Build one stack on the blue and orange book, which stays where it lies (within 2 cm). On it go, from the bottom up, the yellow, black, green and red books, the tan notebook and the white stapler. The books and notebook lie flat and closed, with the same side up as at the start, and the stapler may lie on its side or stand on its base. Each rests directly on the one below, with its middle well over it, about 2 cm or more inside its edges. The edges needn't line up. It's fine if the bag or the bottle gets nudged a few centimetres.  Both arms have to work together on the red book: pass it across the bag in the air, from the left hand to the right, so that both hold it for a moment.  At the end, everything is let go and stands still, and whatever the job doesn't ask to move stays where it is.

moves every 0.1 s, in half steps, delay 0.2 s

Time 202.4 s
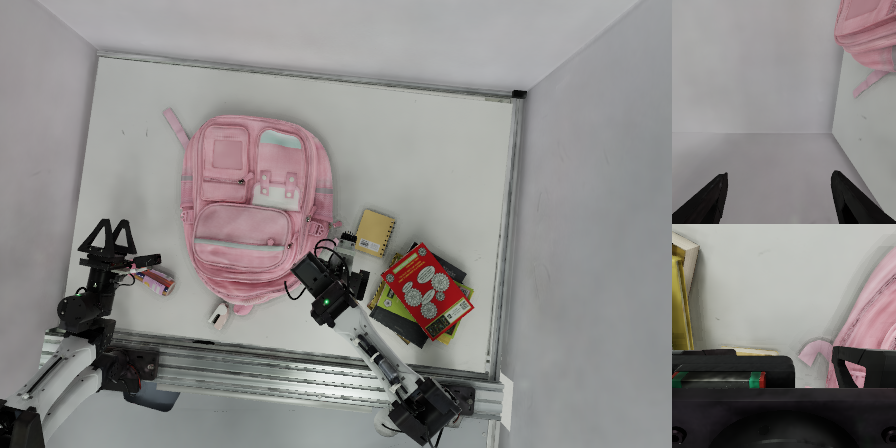C587 R505778237512597523404505527088 L383745265520497598500600503078

R492498500502502508500
R491498498502502506500
R493498498502502506500
R493498498502502506500
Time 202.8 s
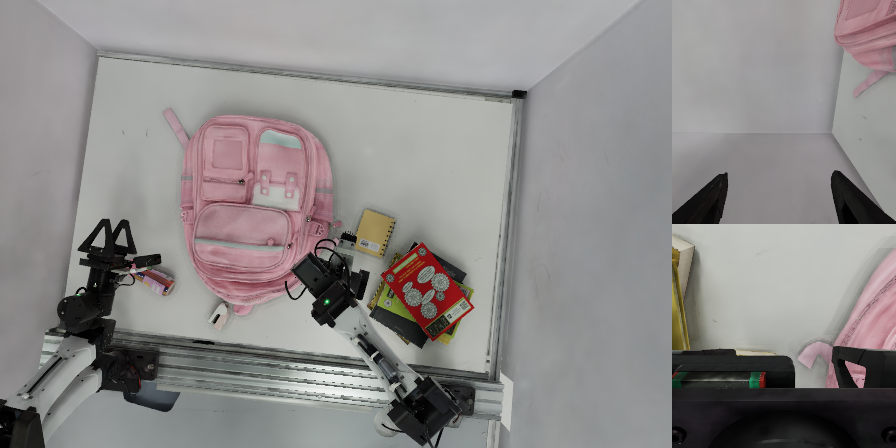C587 R505779237511596524404505527088 L383745265520497598500600503078

R495498497
R495496497
R493494498
R493492498
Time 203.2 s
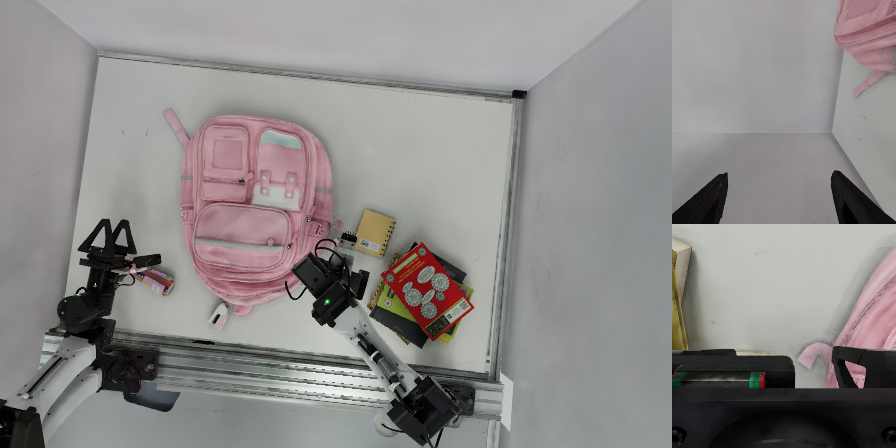C587 R505780237511596524404504528088 L383745265520497598500600503078

R495492497
R495492497
R497492497
R498492499
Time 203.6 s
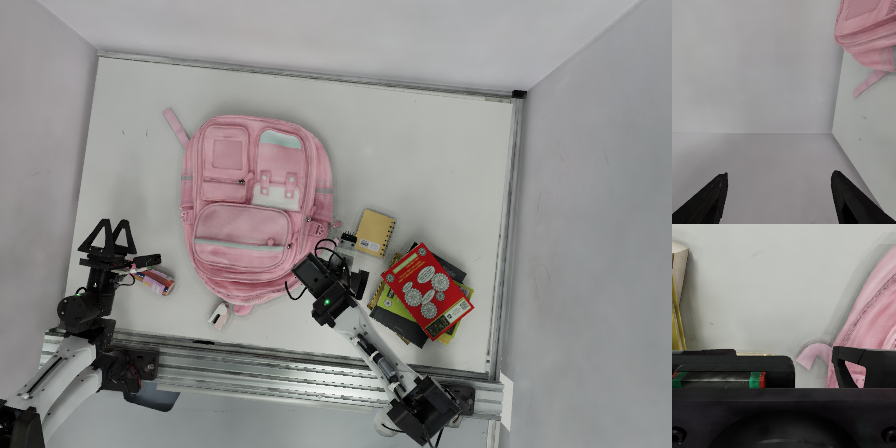C587 R505780237510596524404503528088 L383745265520497598500600503078

R499494498
hold
hold
hold
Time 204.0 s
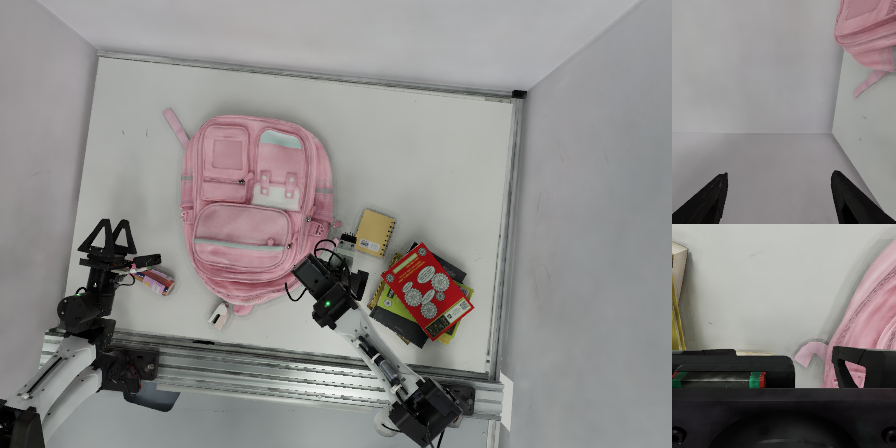C587 R504779237509596525404502528088 L383745265520497598500600503078

hold
R502478499
R502452499
R515430517495500497500
R525410539495502495500
R542436559490504493500
R565478567484504486500
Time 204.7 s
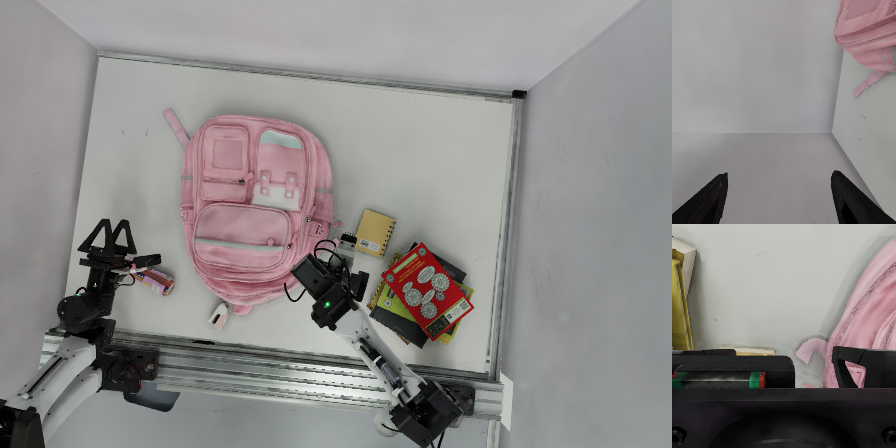C587 R504772238508597525404501528088 L383745265520497598500600503078

R570526557476502480500
R568560551471498477506
R560564552471496479506
R554552553477496484500
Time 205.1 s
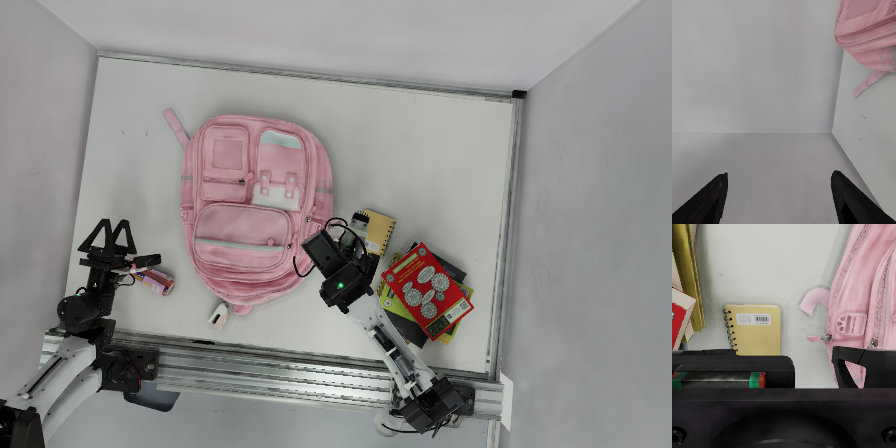C587 R511766249511597522406503533088 L383745265520497598500600503078

R557548561479498485500
R559550560477498486500
R548544545480498487500
R542542532480498489500
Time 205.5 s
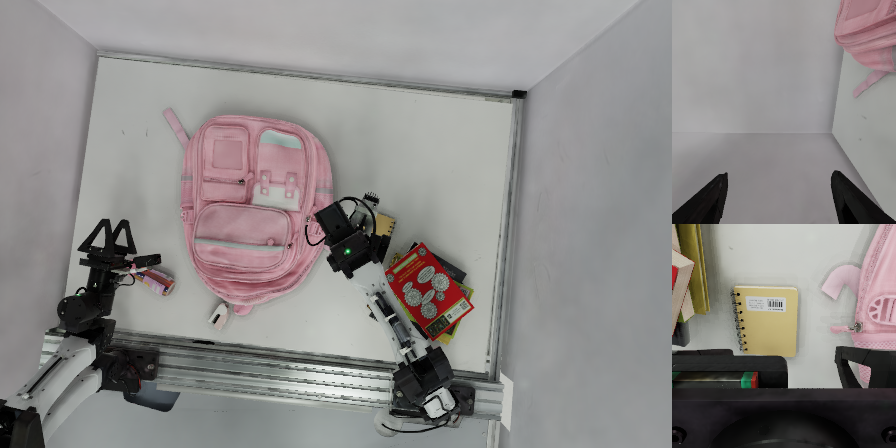C587 R518772259517597514407512534093 L383745265520497598500600503078

R538538518482496488500
R529536513485496490500
R524544510487496491500
R521558502490496493500
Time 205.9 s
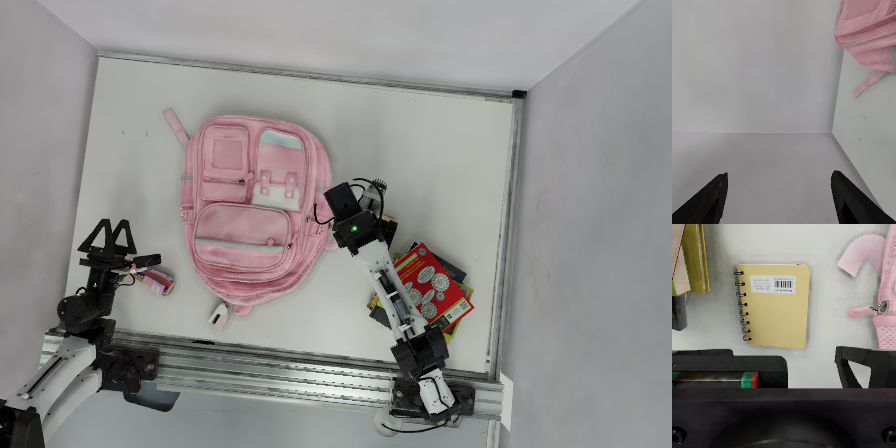C587 R522776265520598510407515534093 L383745265520497598500600503078

R518566499490496493500
R516572500492498494500
R514568504495498495500
R513562509
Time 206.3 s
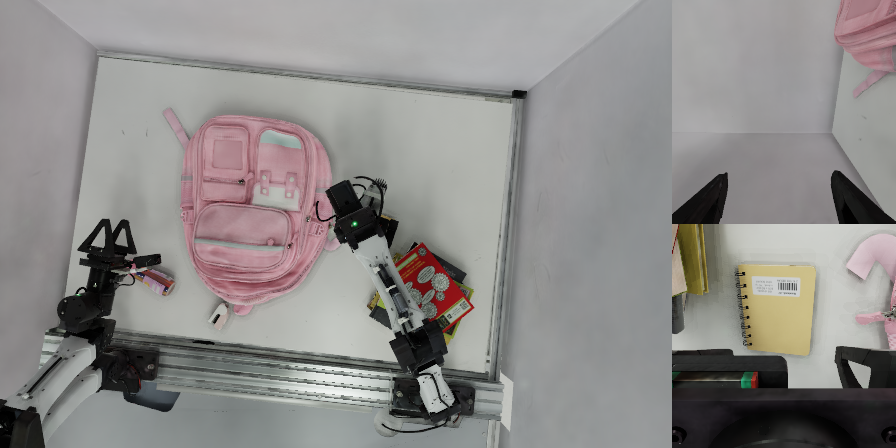C587 R523781263522597506407518533093 L383745265520497598500600503078

R513558509496498495500
R513554509496498495500
R514554506495498495500
R516552504495498495500
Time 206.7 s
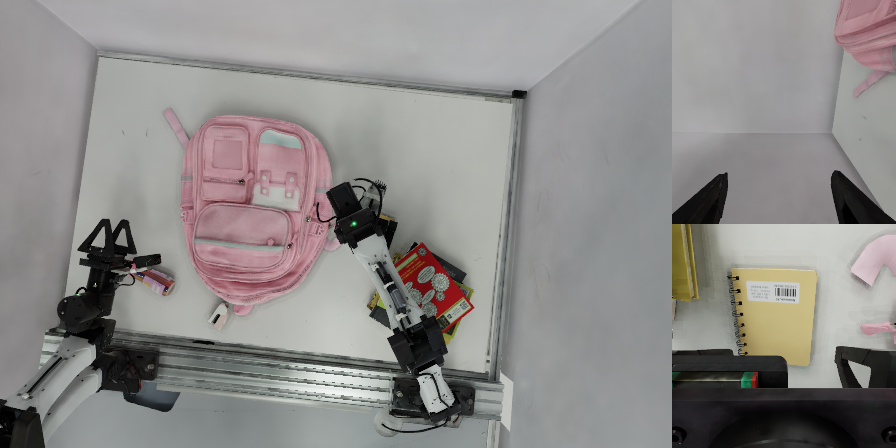C587 R523785264521598507407517533093 L383745265520497598500600503078

R516554504492498494500
R515556502492498494500
R516550504492498494500
R515544502492498494500
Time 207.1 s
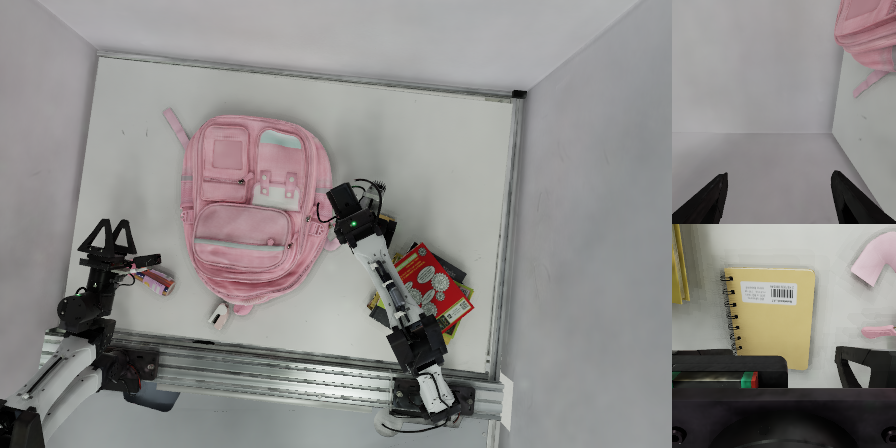C587 R523787264521598507407517533093 L383745265520497598500600503078

R517538501492498494500
R517536501492498494500
R517536501494498493500
R517536501494498493500
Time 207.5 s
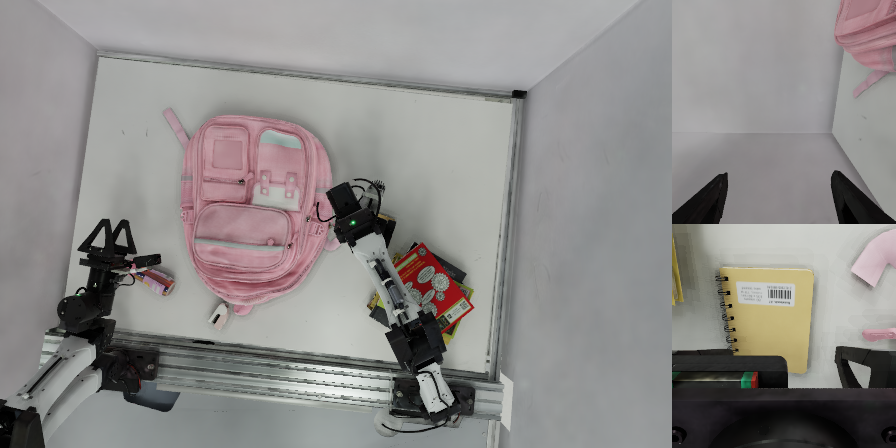C587 R523789264521598507407517533093 L383745265520497598500600503078

R516532500495498495500
R515520500496500495500
R508506500
R505498503
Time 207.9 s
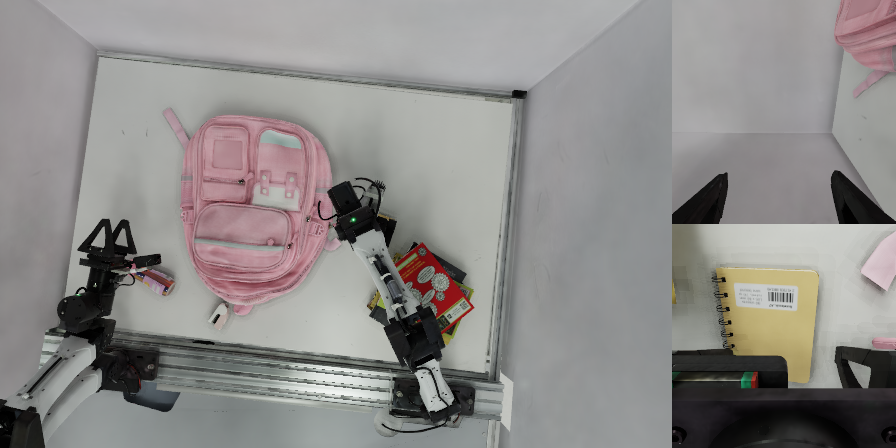C587 R524793264522597505407519532093 L383745265520497598500600503078

R505498503
R502498501
R502498501
R502498501
R504498501
R502498501
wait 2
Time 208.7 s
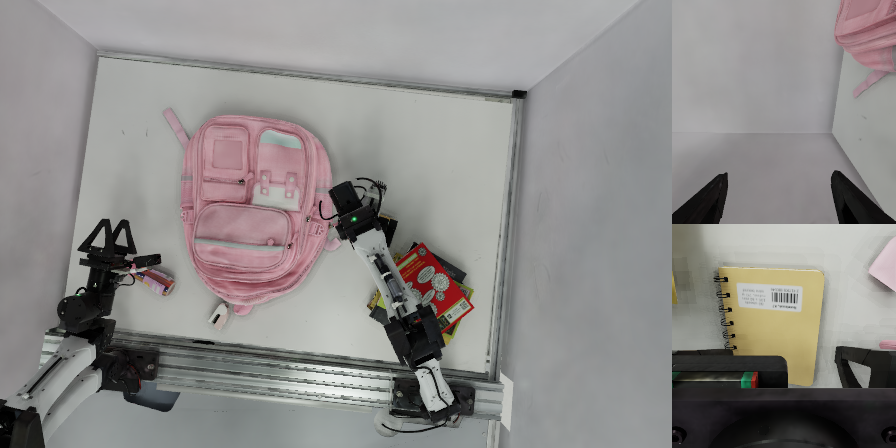C587 R525793264523597505408521532093 L383745265520497598500600503078

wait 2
R504500499
R509498495
R519502493502500506500
R528504488501500510500
R531510485504500520500
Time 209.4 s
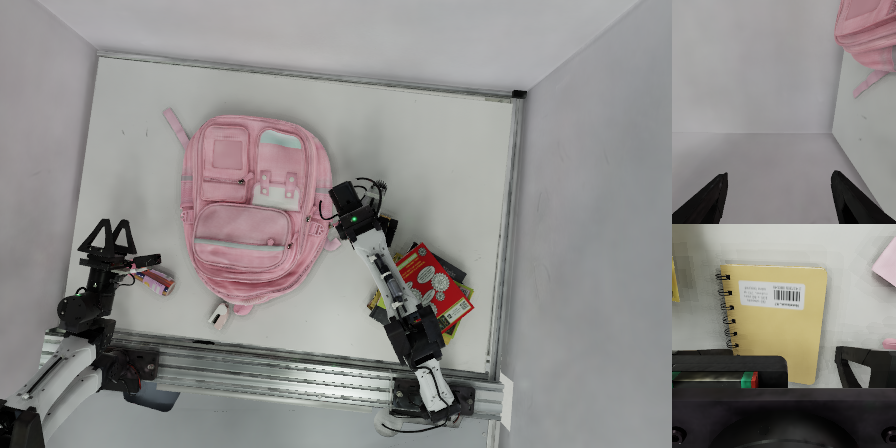C587 R525793264524597505408521532093 L383745265520497598500600503078

R532516487506500529500
R521516488507498531500
R512516490506496529500
R500512492502496522500
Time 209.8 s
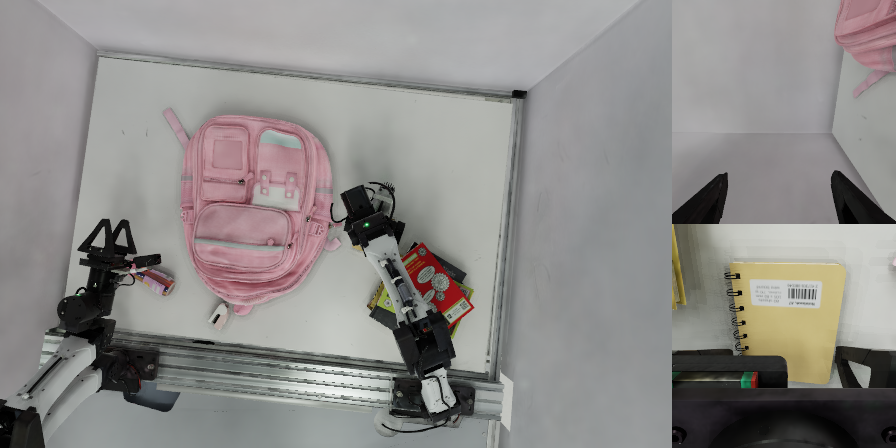C587 R530794264515598510407510535093 L383745265520497598500600503078

R498508492500496515500
R497506488496496509495
R499506488498496507495
R499506488498496507490
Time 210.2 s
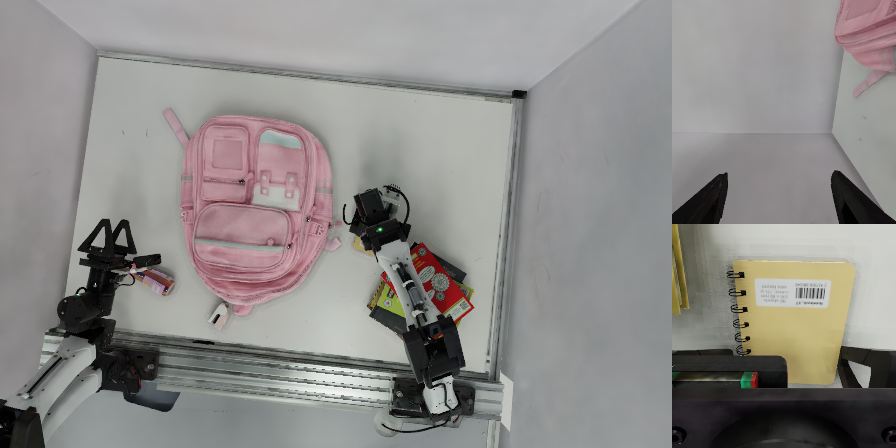C587 R530795264508599512406503534092 L383745265520497598500600503078

R501504487495498505490
R503504487495498504490
R503504487495498504490
R503504487495498504495
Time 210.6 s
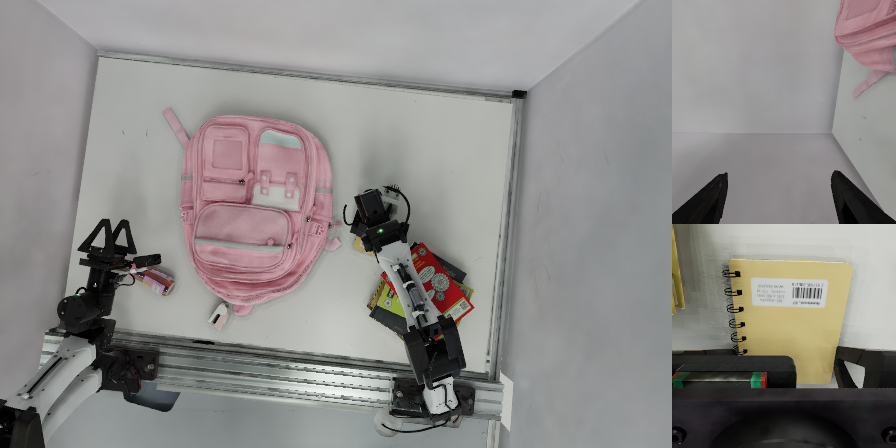C587 R530795264507599513406502533086 L383745265520497598500600503078

R501504487495500504495
R499504490494500502495
R499504490496500501505
R499500490
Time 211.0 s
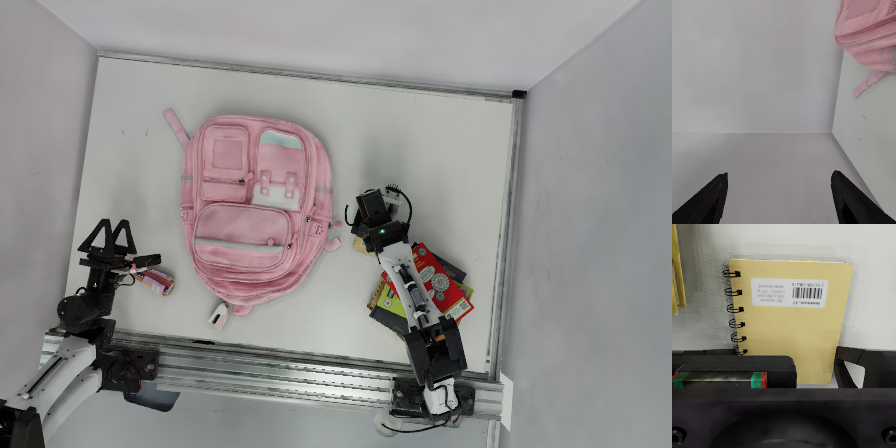C587 R530795264505599514405500533086 L383745265520497598500600503078

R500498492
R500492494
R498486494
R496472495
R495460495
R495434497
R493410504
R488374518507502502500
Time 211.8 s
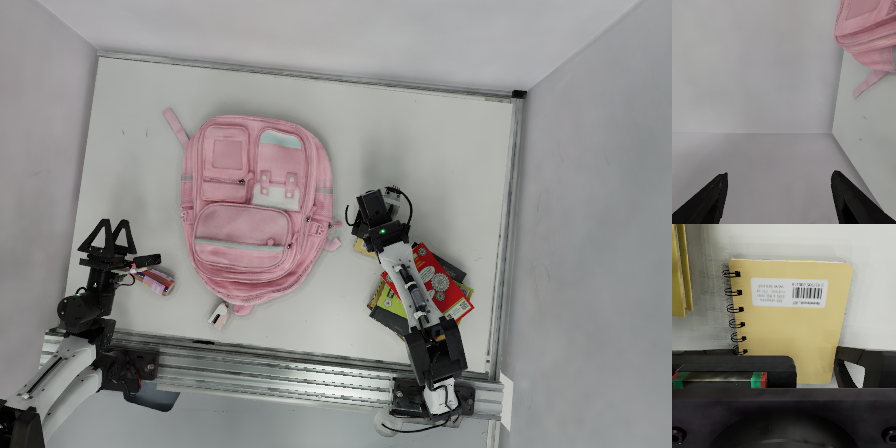C587 R530795261506599509405503532086 L383745265520497598500600503078

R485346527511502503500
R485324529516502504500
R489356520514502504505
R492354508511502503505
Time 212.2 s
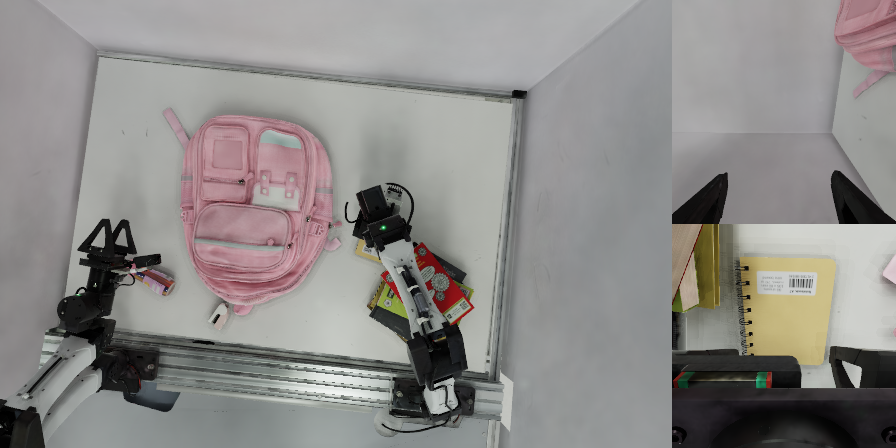C587 R530785262507600506405504532082 L383745265520497598500600503078

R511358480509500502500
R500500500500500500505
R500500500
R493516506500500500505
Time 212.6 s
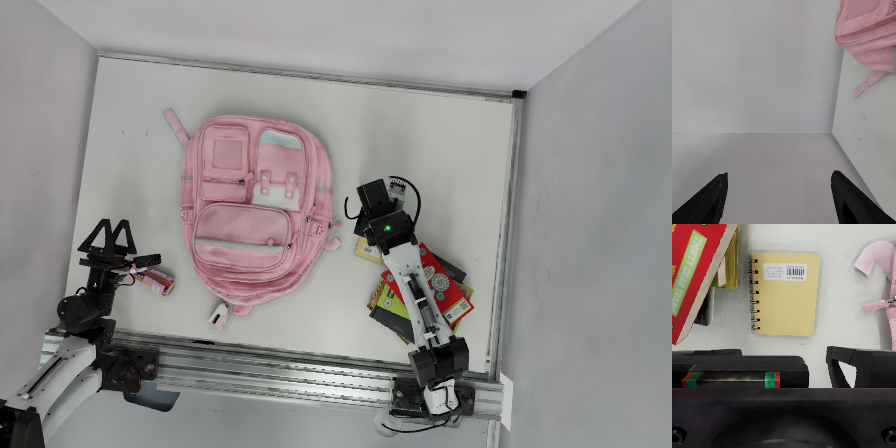C587 R531768262506600506405504532076 L383745265520497598500600503078

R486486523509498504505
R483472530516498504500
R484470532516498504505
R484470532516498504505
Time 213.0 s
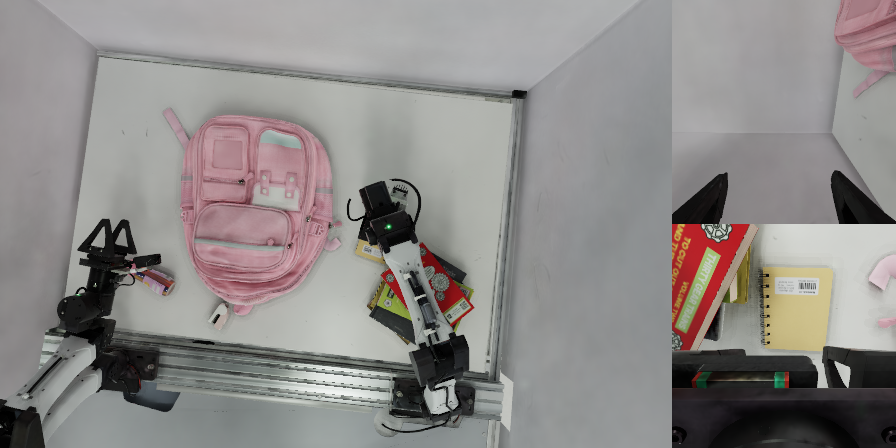C587 R532774259508600499406508532069 L383745265520497598500600503078

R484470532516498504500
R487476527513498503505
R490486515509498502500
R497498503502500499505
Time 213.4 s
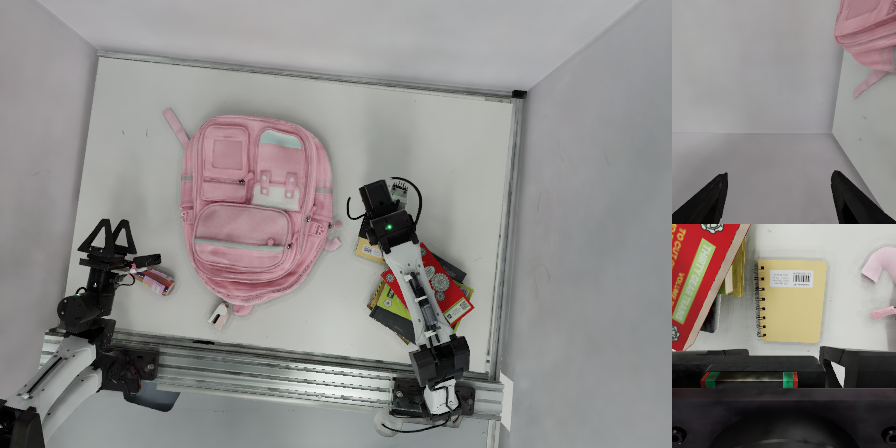C587 R531772261507600503406505533064 L383745265520497598500600503078

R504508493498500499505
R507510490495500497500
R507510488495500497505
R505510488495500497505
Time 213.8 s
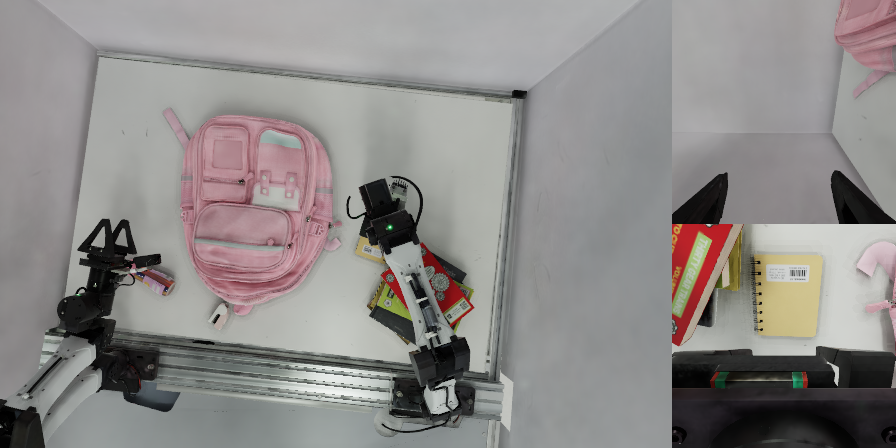C587 R531771262506600504406504533057 L383745265520497598500600503078

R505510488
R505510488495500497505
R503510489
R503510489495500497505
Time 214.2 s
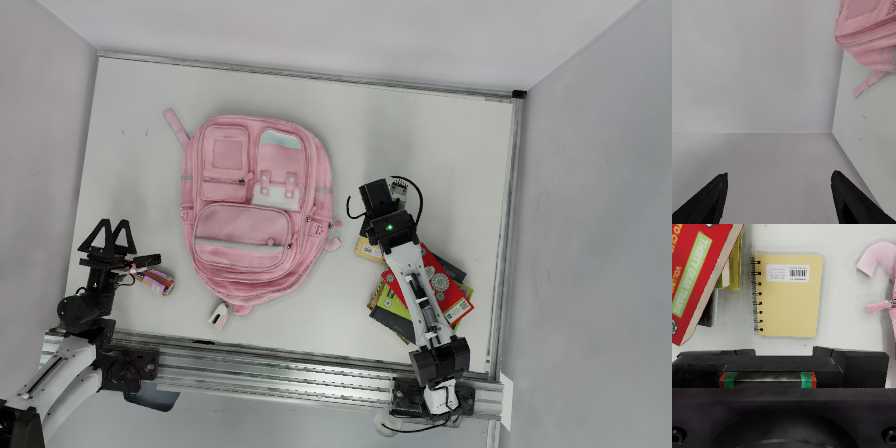C587 R531771262506600504406504532051 L383745265520497598500600503078

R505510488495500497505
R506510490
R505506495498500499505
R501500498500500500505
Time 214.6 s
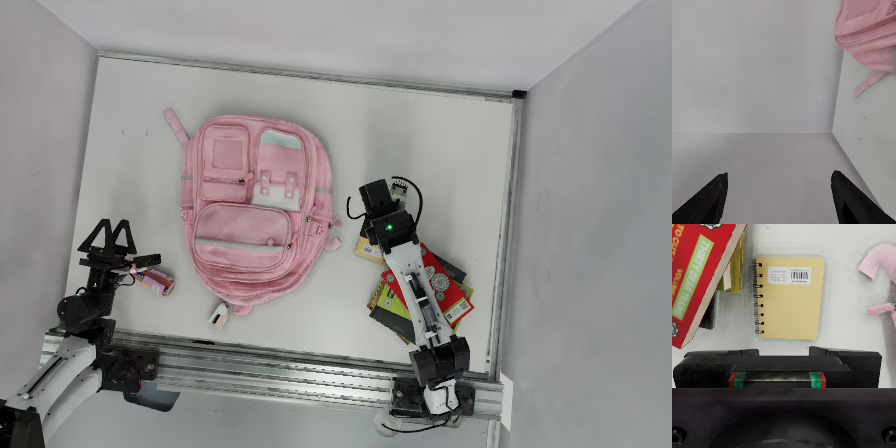C587 R531772261507600503406506532044 L383745265520497598500600503078

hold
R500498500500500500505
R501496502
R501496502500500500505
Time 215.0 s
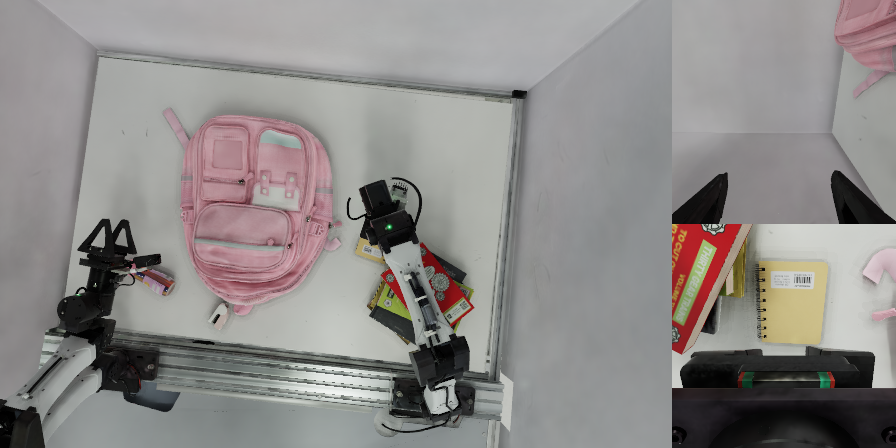C587 R531773260507600502406506532039 L383745265520497598500600503078

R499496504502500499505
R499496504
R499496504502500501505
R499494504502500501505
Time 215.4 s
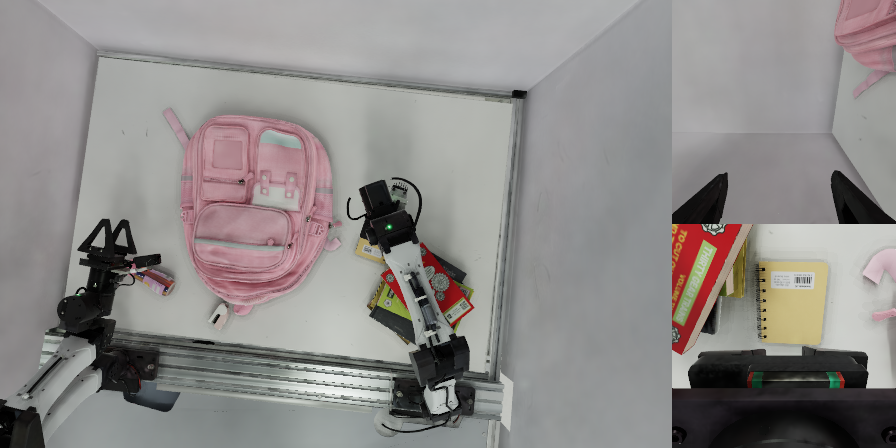C587 R531773260507600502406506532032 L383745265520497598500600503078

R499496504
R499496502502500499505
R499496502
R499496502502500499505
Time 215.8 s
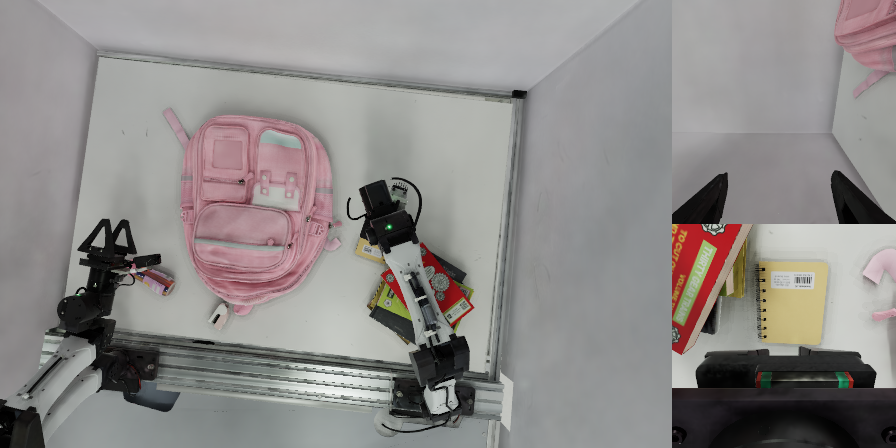C587 R531773260507600502406506532025 L383745265520497598500600503078

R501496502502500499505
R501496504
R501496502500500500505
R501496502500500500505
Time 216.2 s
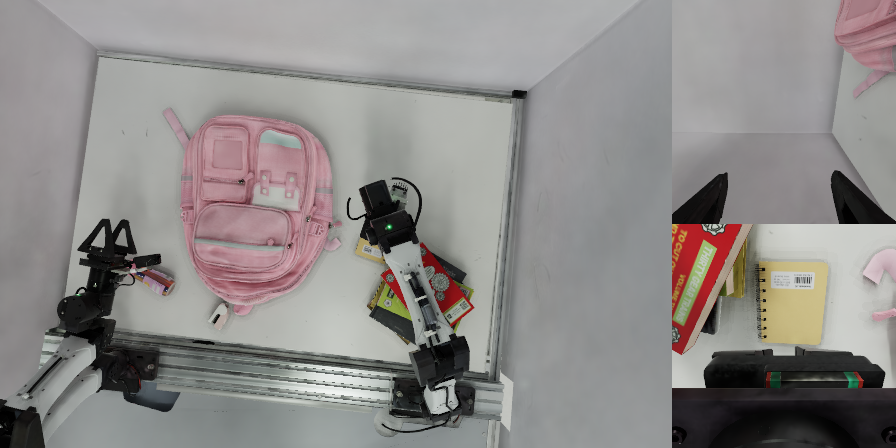C587 R531773260507600502406506532018 L383745265520497598500600503078

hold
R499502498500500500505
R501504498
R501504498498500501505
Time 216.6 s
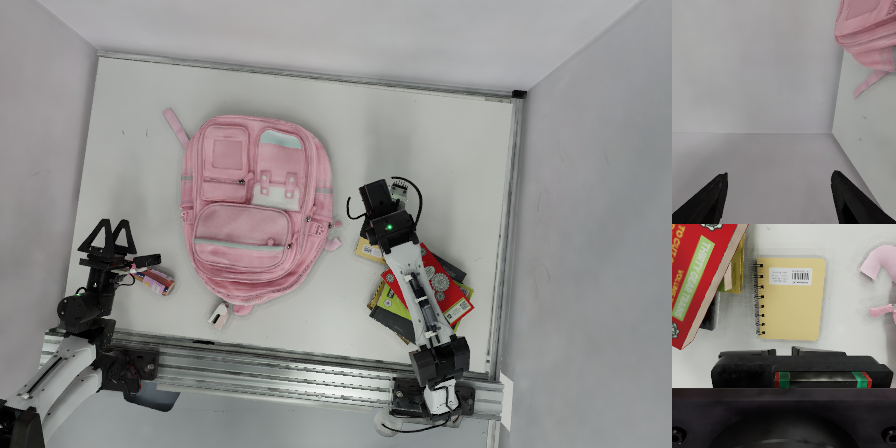C587 R531772261507600503406505532013 L383745265520497598500600503078

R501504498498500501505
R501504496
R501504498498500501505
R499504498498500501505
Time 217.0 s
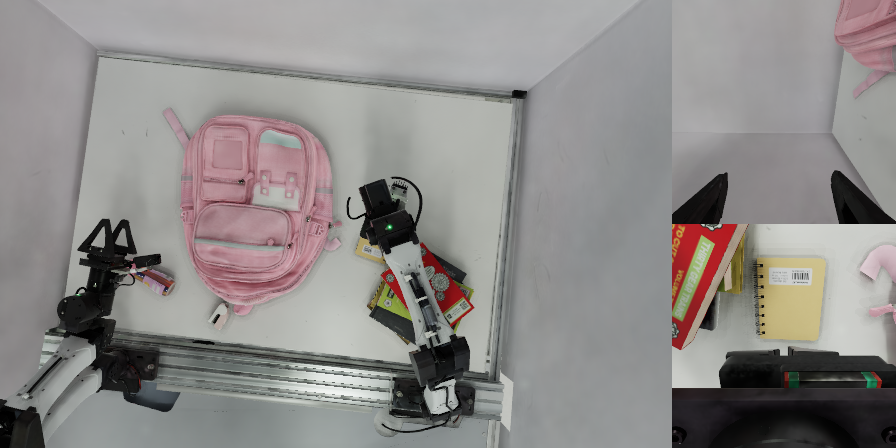C587 R531772261507600503406505532007 L383745265520497598500600503078

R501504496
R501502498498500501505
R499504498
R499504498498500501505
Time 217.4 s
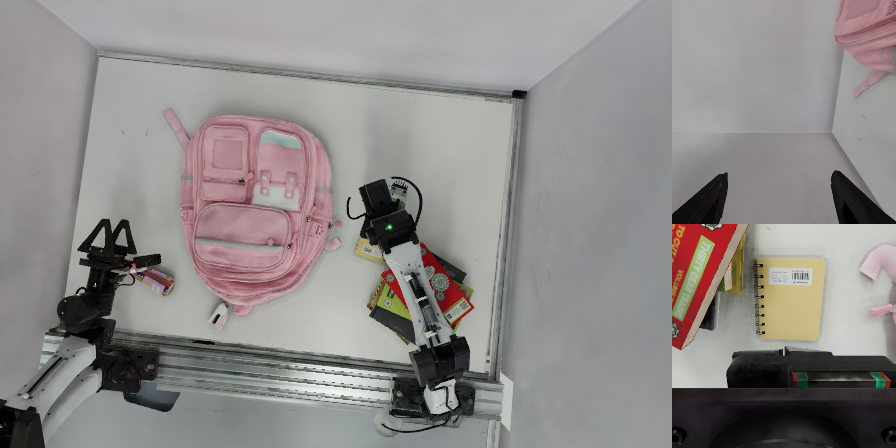C587 R531772261507600503405505532001 L383745265520497598500600503078

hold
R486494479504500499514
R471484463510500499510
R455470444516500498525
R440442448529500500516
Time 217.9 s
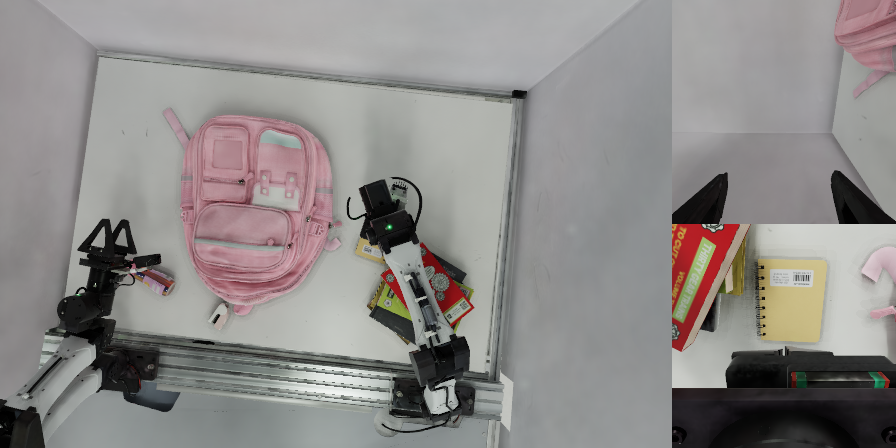C587 R531774257508600499405508531012 L383745265520497598500600503078

R437428462538502502512
R442436462538506502519
R447450459535508500519
R449464460533508499512
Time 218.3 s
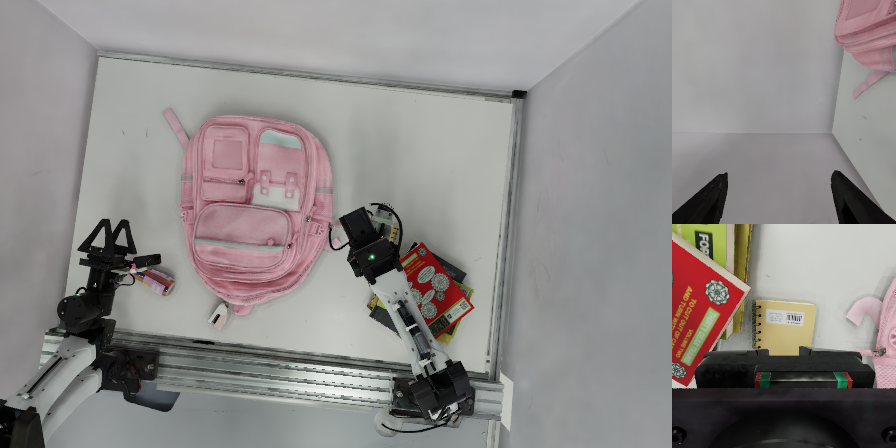C587 R523769247509599507404507527030 L383745265520497598500600503078

R461502473529508500505
R473534491526510503500
R485548506521512502500
R489558520520512505500
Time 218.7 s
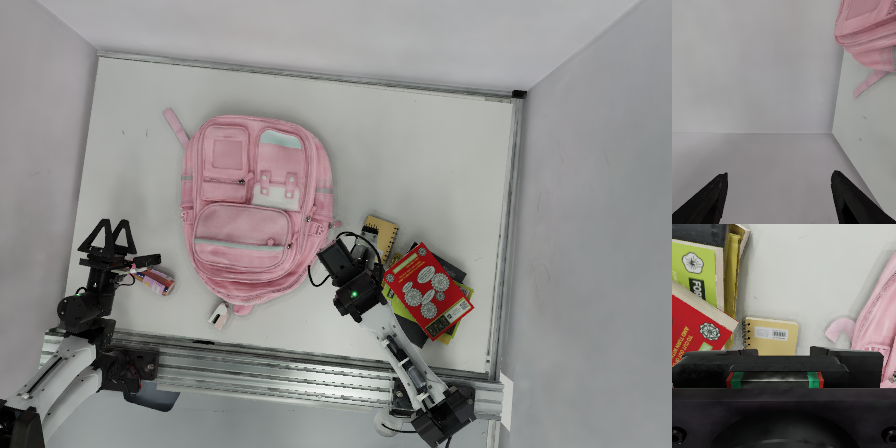C587 R516767238510598516403506526048 L383745265520497598500600503078

R485560527521510507500
R485556527518506505500
R484548525514506504500
R482538526514504504500
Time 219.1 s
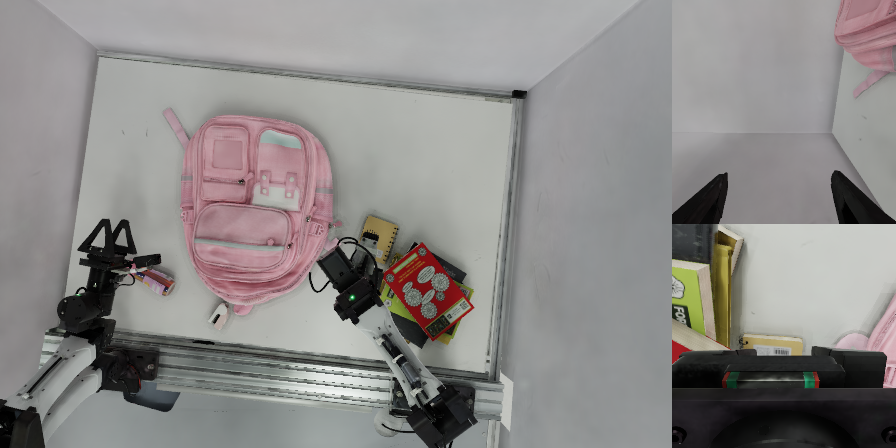C587 R517779236511598518404506529050 L383745265520497598500600503078

R486540523511504503500
R490542515509504502500
R492540515508504500500
R492538515508504500500
